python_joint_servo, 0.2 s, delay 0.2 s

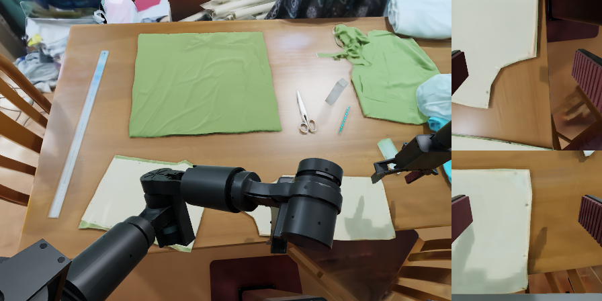R joints -19 35 17 -119 85 84 89, 295 -304 52, -4 -7 -100, -9 -99 7, 86. L joints 31 106 -40 -106 -52 125 -18, 193 67 72, 1 0 -100, -100 10 -1, 86. Camera 74 215 755, 44 -7 -90, -7 -100 4
right.servo_j([-0.327, 0.603, 0.305, -2.073, 1.490, 1.470, 1.559])
right.gripper.move(0.086)
left.servo_j([0.538, 1.847, -0.695, -1.851, -0.907, 2.186, -0.319])
left.gripper.move(0.086)

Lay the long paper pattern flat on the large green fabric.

right.servo_j([-0.345, 0.581, 0.301, -2.067, 1.490, 1.435, 1.533])
right.gripper.move(0.080)
left.servo_j([0.559, 1.841, -0.668, -1.854, -0.888, 2.165, -0.306])
left.gripper.move(0.080)
